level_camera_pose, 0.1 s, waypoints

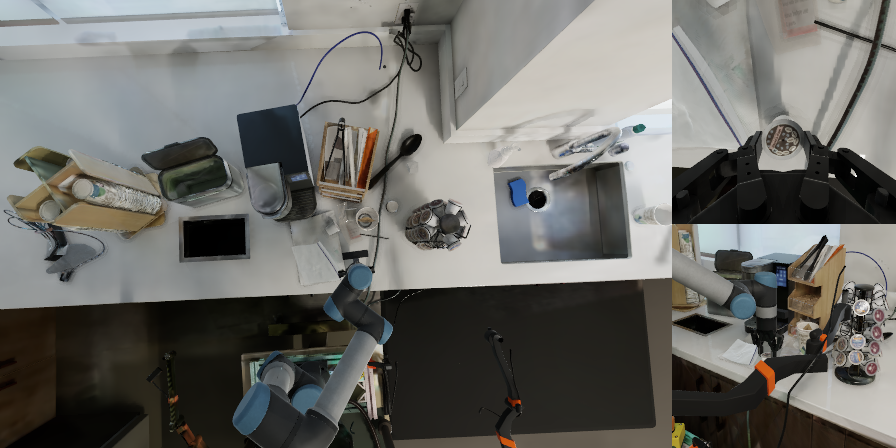R 75 1405 -99, -1 100 0, 99 1 13, 45. Camera 1470, 0 100 6, 100 0 0
R519851225499600500599501513045

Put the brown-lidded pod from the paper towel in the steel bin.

R519843225500600500585500552005
